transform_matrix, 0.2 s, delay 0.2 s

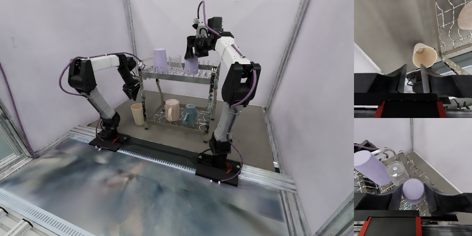R 310 -63 431, 57 78 -25, 81 -59 0, 65. L 209 278 175, 32 -17 -93, -36 -93 5, 42. Camera -578 -304 584, 81 29 -51, 34 -94 0
right matrix: 0.144 0.810 0.568 0.310 0.203 -0.586 0.785 -0.063 0.969 0.003 -0.248 0.431; gripper: 0.065
left matrix: 0.878 -0.359 0.317 0.209 -0.320 -0.932 -0.172 0.278 0.357 0.049 -0.933 0.175; gripper: 0.042

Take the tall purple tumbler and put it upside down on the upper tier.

right matrix: 0.139 0.808 0.573 0.308 0.202 -0.590 0.782 -0.063 0.969 0.007 -0.245 0.431; gripper: 0.024
left matrix: 0.890 -0.335 0.309 0.208 -0.299 -0.941 -0.160 0.279 0.344 0.050 -0.938 0.169
